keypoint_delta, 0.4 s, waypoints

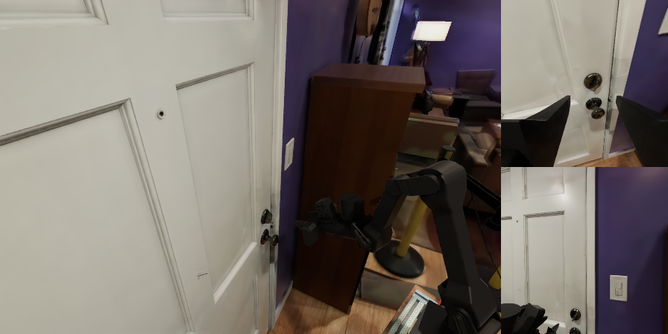R 157 587 624, -73 31 61, 67 10 74, 56. Camera 612, -2 52 86, 100 3 0

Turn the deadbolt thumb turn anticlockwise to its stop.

R464591564494466501484468498
